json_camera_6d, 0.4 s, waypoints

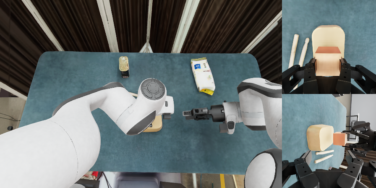R 213 101 730, -91 13 39, -41 -34 -85, 72. L 33 101 735, 0 35 94, 0 94 -35, 42. Camera 860, 0 -35 -94
{"right": {"position": [0.213, 0.101, 0.730], "rotation": [-0.021, 0.932, -0.361, -0.406, -0.338, -0.849], "gripper": 0.072}, "left": {"position": [0.033, 0.101, 0.735], "rotation": [1.000, 0.002, 0.000, -0.002, 0.936, -0.352], "gripper": 0.042}}

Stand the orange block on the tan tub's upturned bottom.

{"right": {"position": [0.213, 0.101, 0.730], "rotation": [-0.022, 0.933, -0.359, -0.406, -0.337, -0.849], "gripper": 0.072}, "left": {"position": [0.034, 0.112, 0.761], "rotation": [1.000, 0.003, -0.002, -0.003, 0.936, -0.353], "gripper": 0.002}}
